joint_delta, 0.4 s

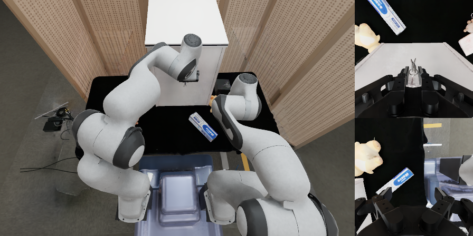R joints -1 -40 1 -154 0 113 45, 332 -249 298, 0 0 -100, -100 0 0, 85. L joints -11 -3 -19 -111 10 122 98, 538 -27 388, 29 2 -96, -6 100 1, 19. Camera -146 19 1122, 51 -1 -86, 2 -100 2

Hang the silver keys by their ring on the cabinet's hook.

L499504499506492494509481
